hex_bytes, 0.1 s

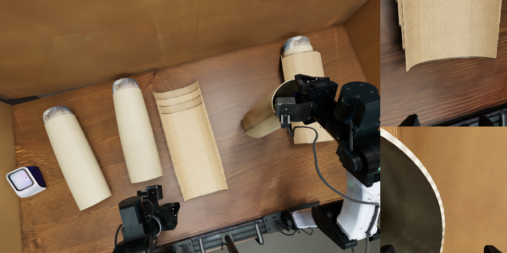R 278 589 200, -22 62 75, -18 -78 60, 50. L -60 792 -134, 42 86 30, 84 -49 24, 30. Camera 1034, 0 99 16, 100 0 0

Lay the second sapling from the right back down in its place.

800800800800800800830800800800800800800B45
